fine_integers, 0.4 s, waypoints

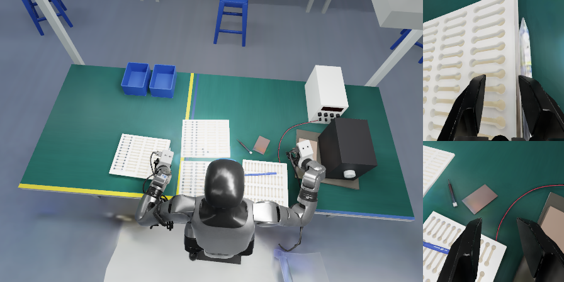R 301 -281 171, 73 36 -58, 43 -90 0, 36. L 266 292 26, 69 25 -67, -4 -92 -39, 33. Camera -188 42 1165, 46 2 -89, 9 -100 2
30110,-28077,17149,-25525,-5809,-13202,3565,26606,29241,2614,-25783,2574,-10319,3304

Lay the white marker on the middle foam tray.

30112,-28070,17148,-25515,-5813,-13198,3622,26272,25783,2071,-26816,2153,-10499,3330
